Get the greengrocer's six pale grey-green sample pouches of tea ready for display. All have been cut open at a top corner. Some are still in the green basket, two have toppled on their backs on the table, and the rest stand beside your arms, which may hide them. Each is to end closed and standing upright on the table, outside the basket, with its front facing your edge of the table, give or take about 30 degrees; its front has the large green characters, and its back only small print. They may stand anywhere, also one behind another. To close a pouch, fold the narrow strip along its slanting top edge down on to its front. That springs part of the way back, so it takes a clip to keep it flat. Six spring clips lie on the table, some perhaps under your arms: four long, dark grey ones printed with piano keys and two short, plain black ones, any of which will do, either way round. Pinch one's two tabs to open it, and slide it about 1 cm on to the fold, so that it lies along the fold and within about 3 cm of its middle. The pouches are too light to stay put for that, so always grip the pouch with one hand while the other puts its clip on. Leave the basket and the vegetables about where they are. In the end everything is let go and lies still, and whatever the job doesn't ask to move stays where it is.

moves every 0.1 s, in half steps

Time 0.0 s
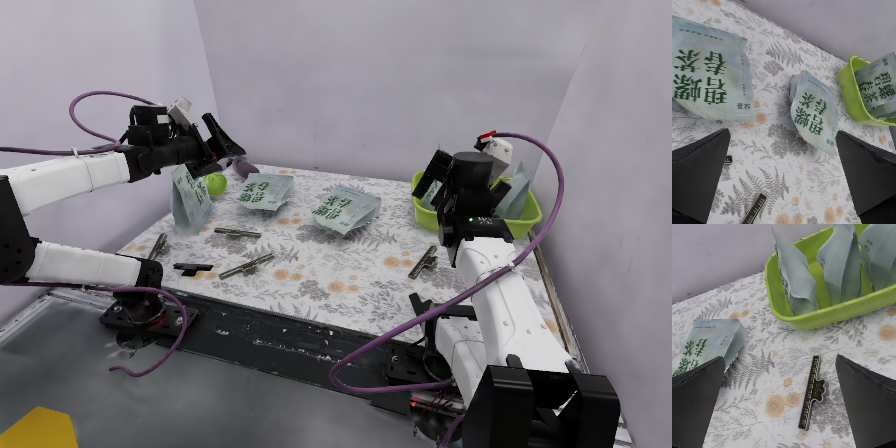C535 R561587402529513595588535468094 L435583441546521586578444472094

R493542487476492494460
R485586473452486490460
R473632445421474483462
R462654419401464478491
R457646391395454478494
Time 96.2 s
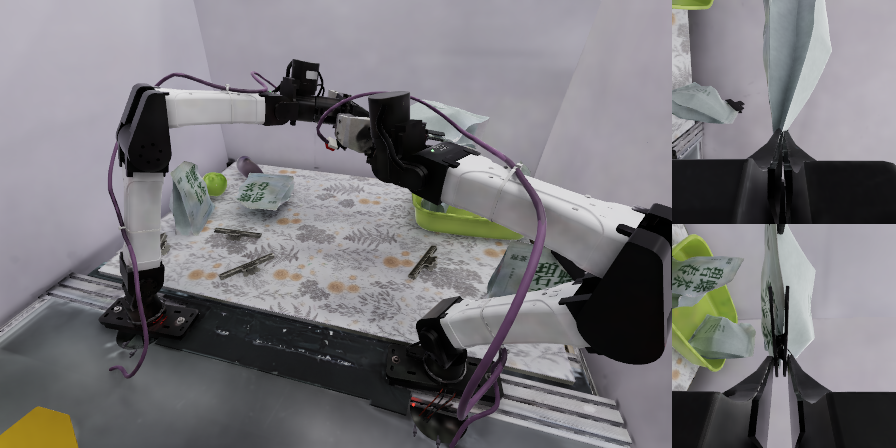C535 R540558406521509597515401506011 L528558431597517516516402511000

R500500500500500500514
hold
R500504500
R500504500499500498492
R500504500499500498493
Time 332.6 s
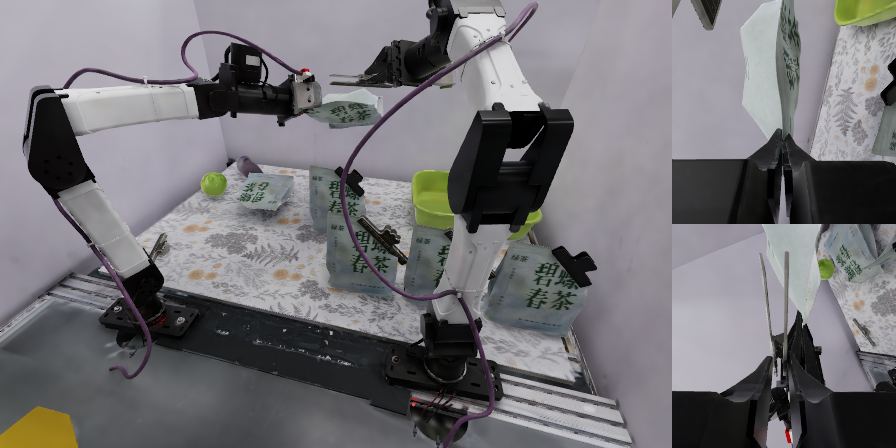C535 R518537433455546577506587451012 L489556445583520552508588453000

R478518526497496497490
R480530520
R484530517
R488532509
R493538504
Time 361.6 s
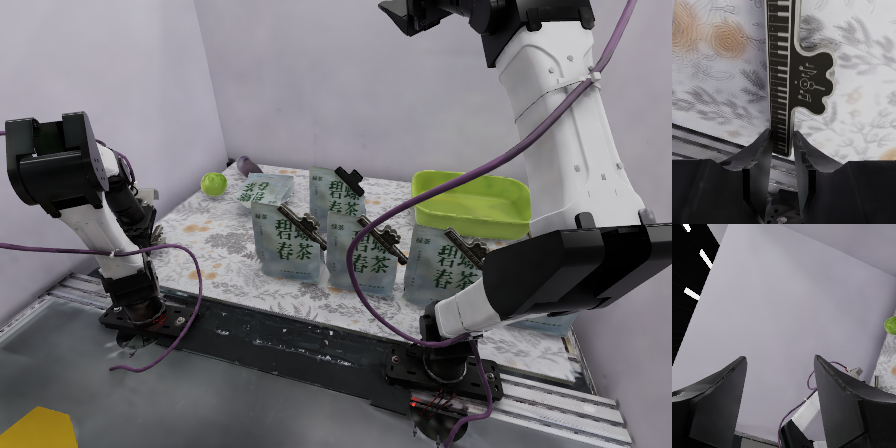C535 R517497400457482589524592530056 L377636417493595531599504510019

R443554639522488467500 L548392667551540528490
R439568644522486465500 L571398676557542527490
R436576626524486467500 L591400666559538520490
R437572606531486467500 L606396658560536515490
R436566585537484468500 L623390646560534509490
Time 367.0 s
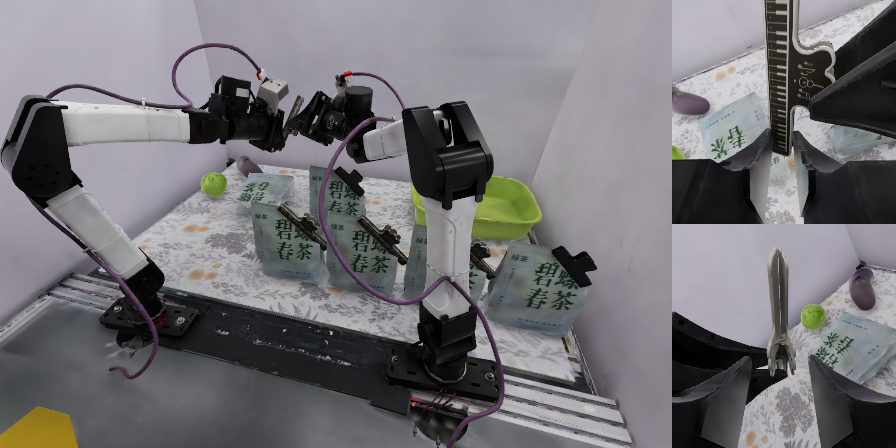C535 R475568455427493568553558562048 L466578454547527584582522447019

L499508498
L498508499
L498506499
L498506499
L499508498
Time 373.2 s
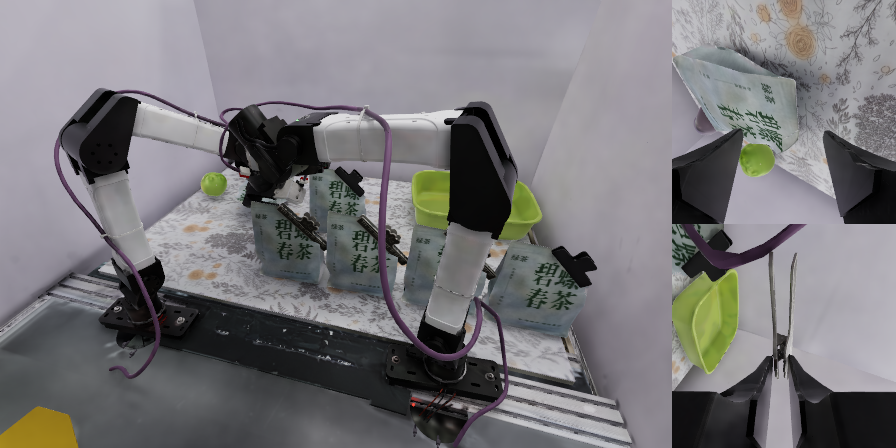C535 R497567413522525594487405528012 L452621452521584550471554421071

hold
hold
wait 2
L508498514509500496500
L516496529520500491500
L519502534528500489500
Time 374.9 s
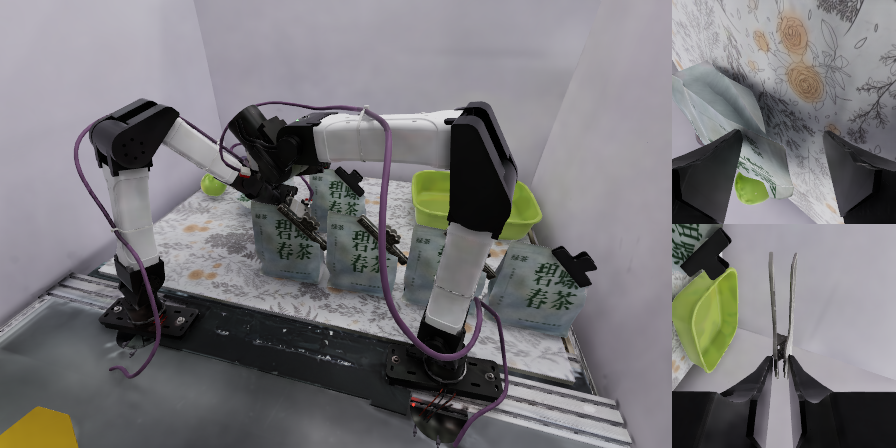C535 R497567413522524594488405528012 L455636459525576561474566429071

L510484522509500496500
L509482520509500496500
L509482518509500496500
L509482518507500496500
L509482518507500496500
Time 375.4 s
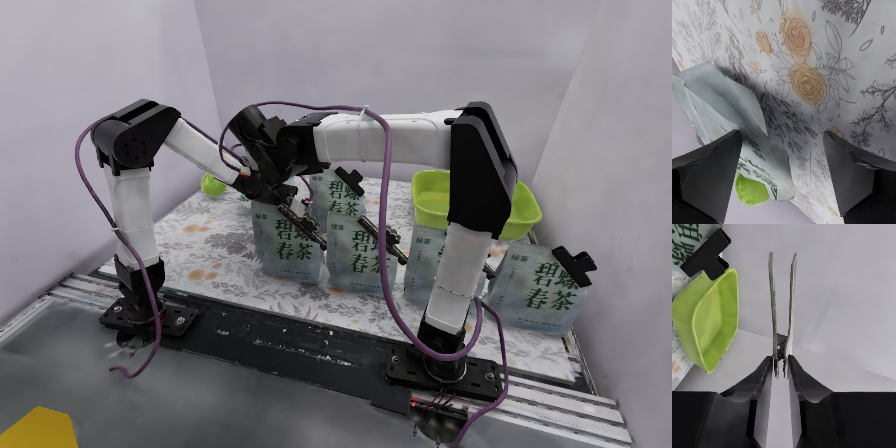C535 R497567413522524594488405527012 L455636460525575561475566429071

L508482516507500496500
L508484514508500498500
L504488509
L503494505
L501496502
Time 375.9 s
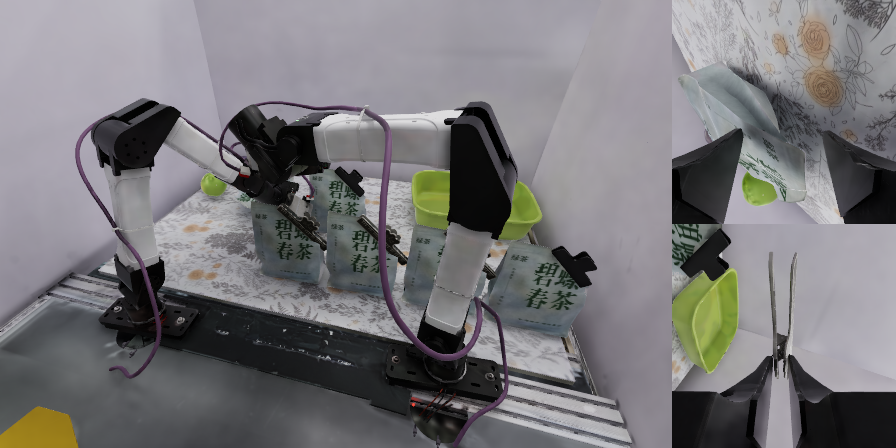C535 R497567413522524594488405527012 L456634462526573563475569432071

hold
hold
hold
hold
hold
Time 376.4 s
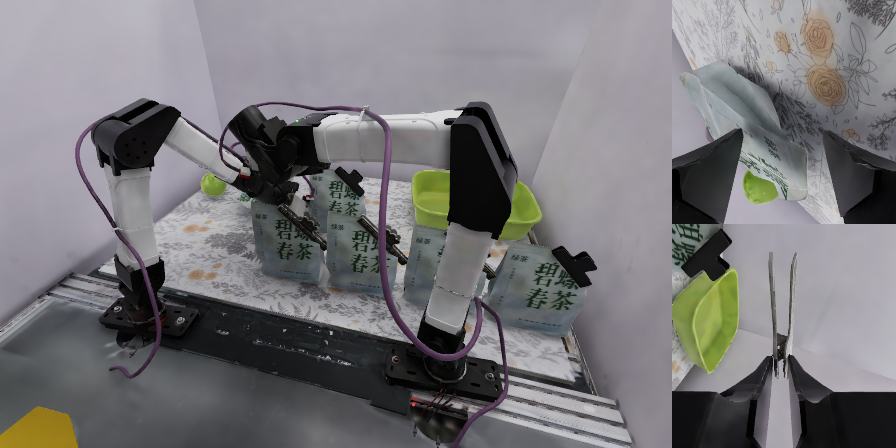C535 R497567413522524594488405527012 L456634462526572564475569432071

hold
L501502498500500500460
L501502498500502500460
L501502498498502501460
L501502498498500499466
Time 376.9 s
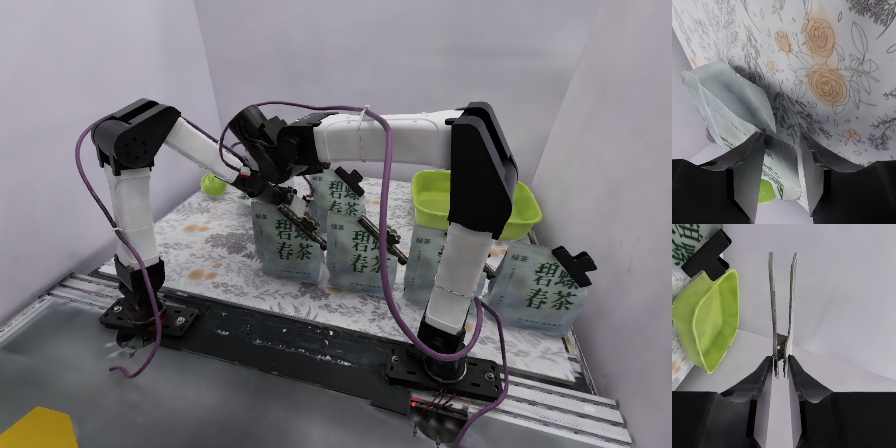C535 R497567413522524594488405527012 L456633463526571565476570433029

L501502498498502499469
L497514488492502502474
L490530476485502506479
L489536472483502507480
L489534474485502506481
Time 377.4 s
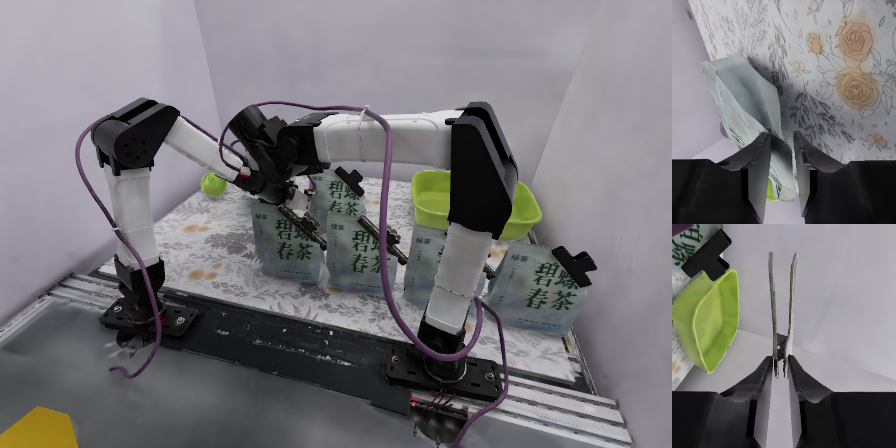C535 R497567413522524594488405527012 L457630466527567569478574437020

L489532474485502506481
L487520474486502508490
L485508475486502510490
L486470479491502506490
L490436486497500505490
L495402495505498497490
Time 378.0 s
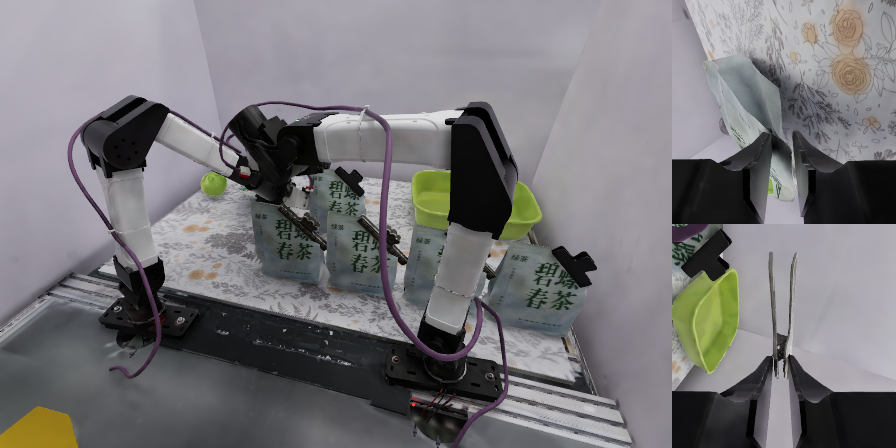C535 R497567413522524594488405527012 L456625463527569567477572435017

L502376506512494489490
L502364514516486473485
L501360518515478461490
L497382519512476458500
L493390529513474455500
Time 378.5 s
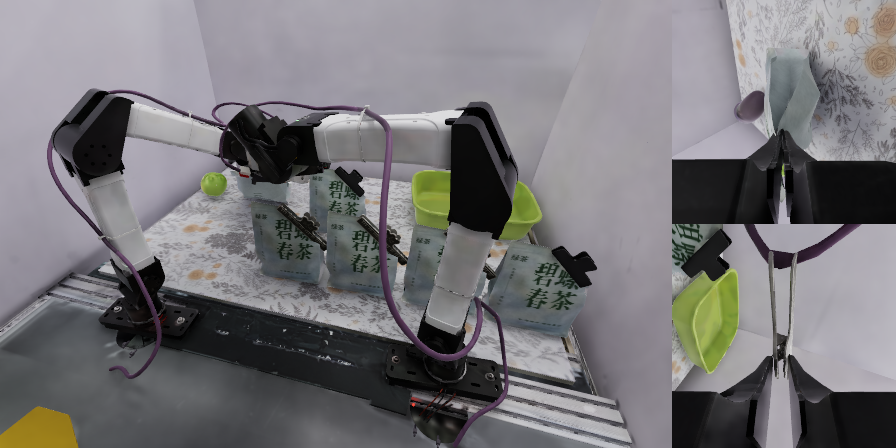C535 R497567413522524594488405527012 L456609462530565569487575435001

L498392538521478461500
L500392541527482468500
L504398540530486473500
L507400542531488475500
L507402542531488477500
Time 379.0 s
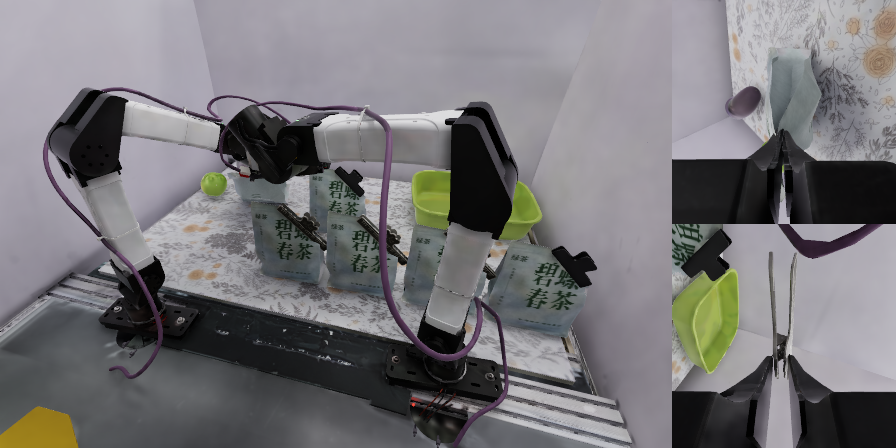C535 R497567413522524594488405527012 L454607462531566569495573432000

L507402542531488477500
L507402542531488477500
L507402542531488477500
L509406541530490480500
L510416537528494482500
L509434533526496487500
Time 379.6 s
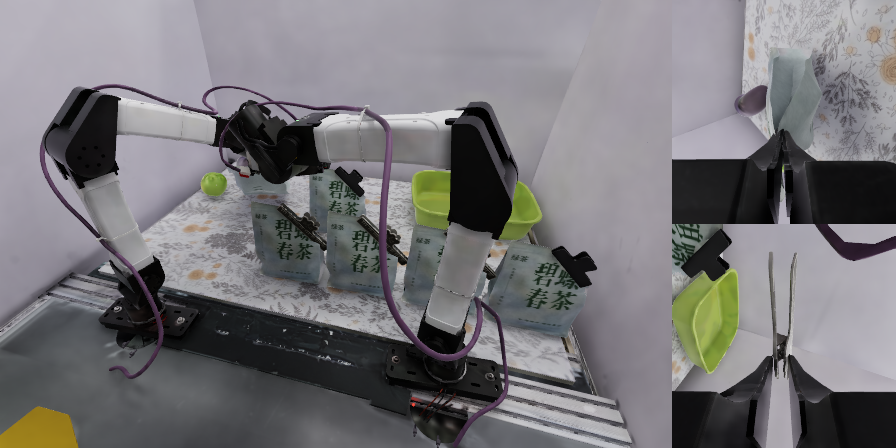C535 R497567413522524594488405527012 L455600464533560573503576435001

L507456525520496491500
L506472521517498493500
L507482517512498497500
L507486513510500497500
L506494507
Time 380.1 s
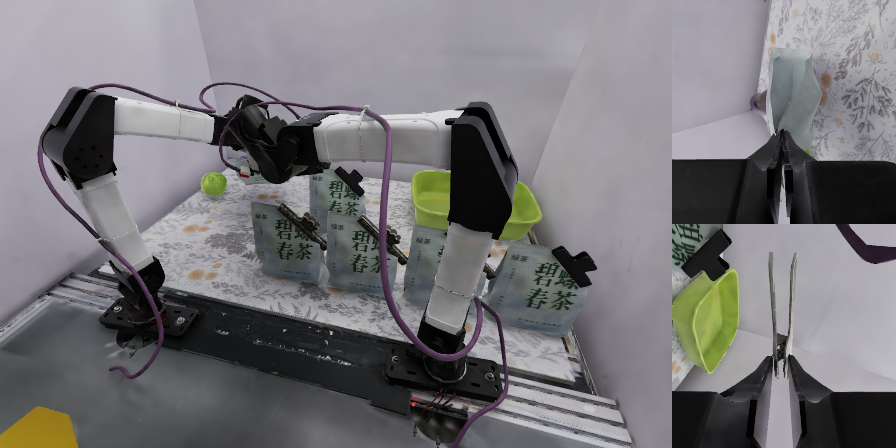C535 R497567413522524594488405527012 L455595467533553578507581442001

L505500503
L504506501
L502510499
L501512498
L501512498
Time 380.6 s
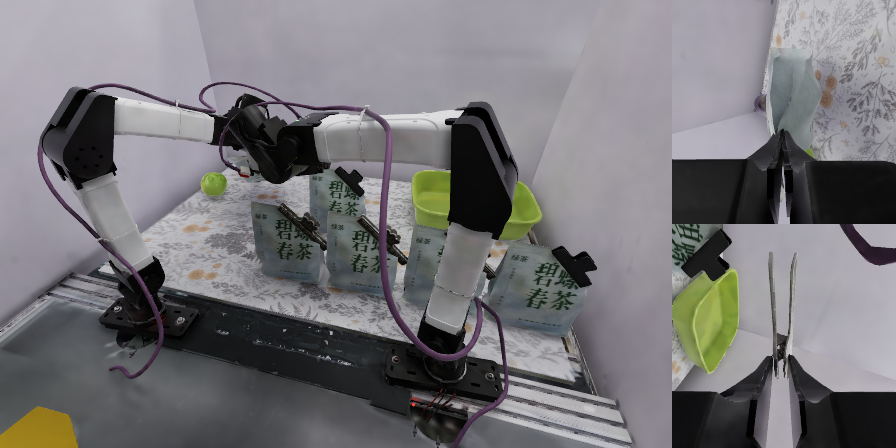C535 R497567413522524594488405527012 L456594468533552579508582443000

L501512498
L501512498
L501512498
L501510498
L501510498
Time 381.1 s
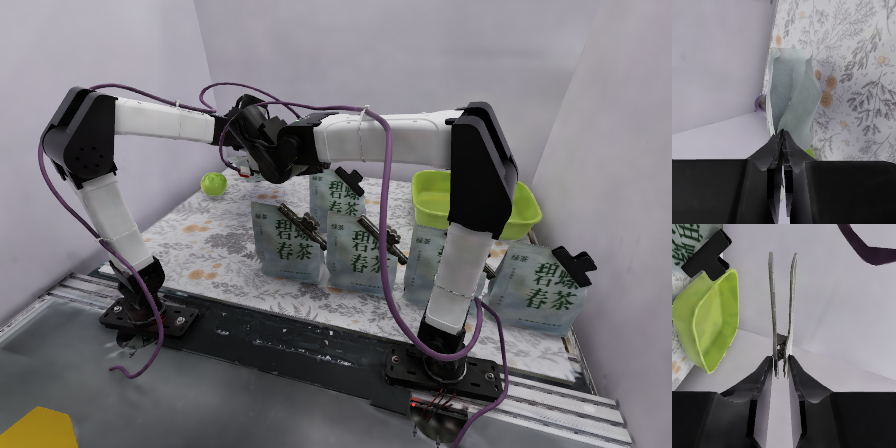C535 R497567413522524594488405527012 L456594468533552579507582443000

L501508496
L501506496
L501506496
L499506496
L505490503493490481500
L512472507490480461500
L526428522489470433500
L537380538491462409500
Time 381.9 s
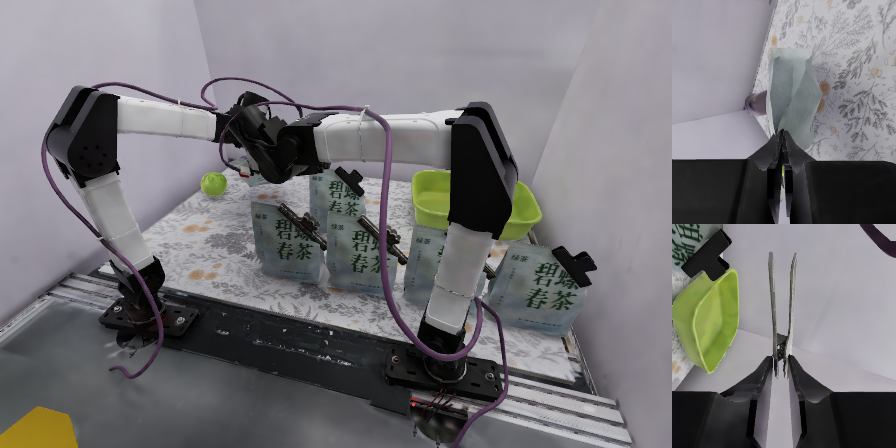C535 R497567413522524594488405527012 L457594468533552579517579441000

L541340545495460396500
L536328544496460389500
L530334536491466389500
L528342528487470388500
L527342518484476382500
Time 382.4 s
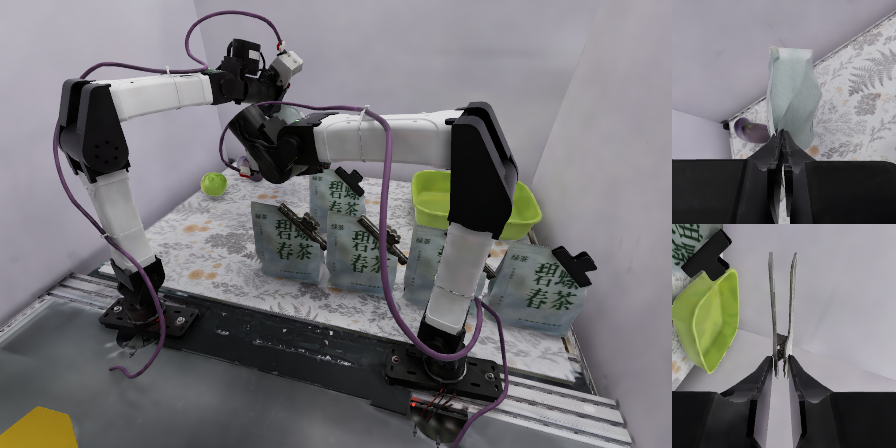C535 R497567413522524594488405527012 L464560478540526588574547453000

L529338509480482377500
L533342493476488370500
L535346483473494364500
L539370469463502365500
L544390462456508365500
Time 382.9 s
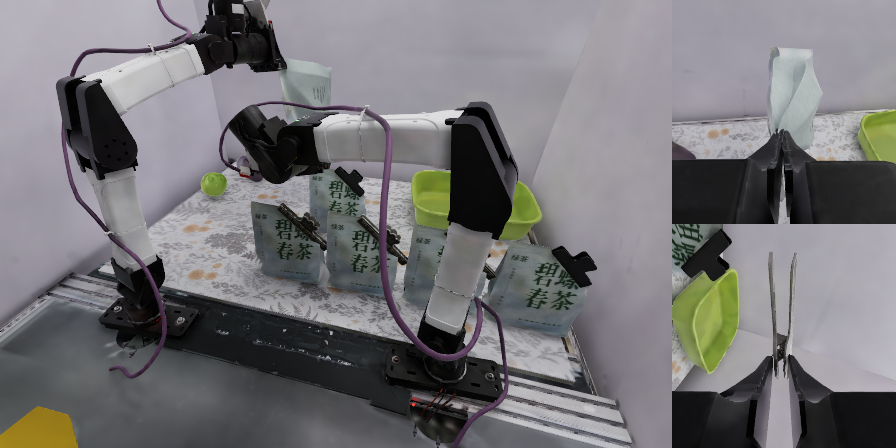C535 R497567413522524594488405527012 L470534477543505590589481458001

L550424454447514369500
L555450448440520373500
L560488437429522380500
L565518425422524384500
L562546411416522394500
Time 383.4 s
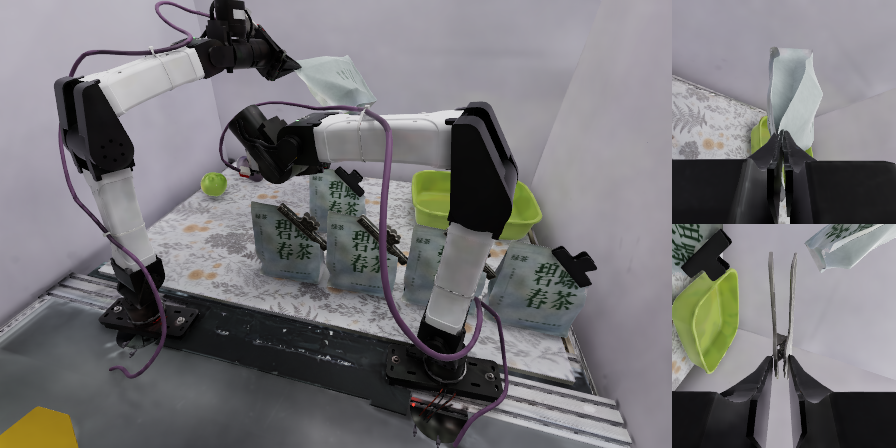C535 R497567413522524594488405527012 L477536472550509586560424474001

L561550401415520398500
L546536407427516412500
L533522419437510424500
L521500439455506439500
L514486451469504452500
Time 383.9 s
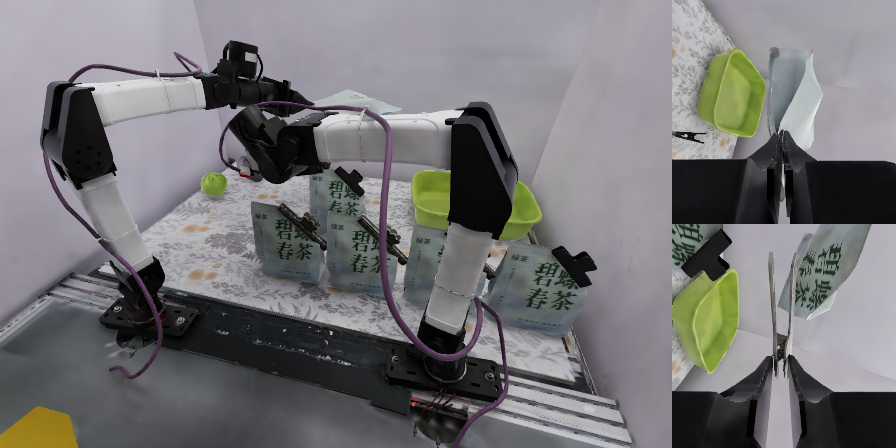C535 R497567413522524594488405527012 L485557458560528575523404518001

L511472462484504463500
L508466469493504473500
L506456476500504477500
L505452480503504481500
L503452481504504482500
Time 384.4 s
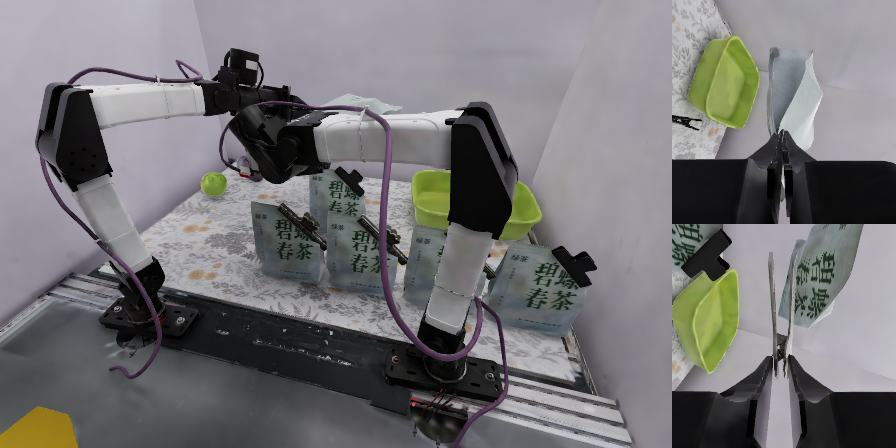C535 R497567413522524594488405527012 L486559456562530573517404524000

L503454481504504482500
L503454481504504482500
L503454481504504482500
L504458482504504484500
L503470489503504489500
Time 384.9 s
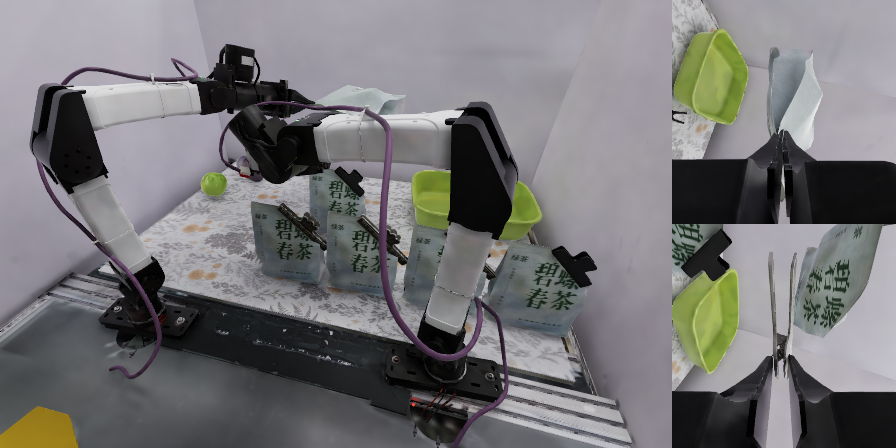C535 R497567413522524594488405527012 L486554454564524573511403522000

L503488497501502496500
L502504501
L501512504
L501512504
L501512504
L501512504
L501512504
L501512504
L501512504
L501510504
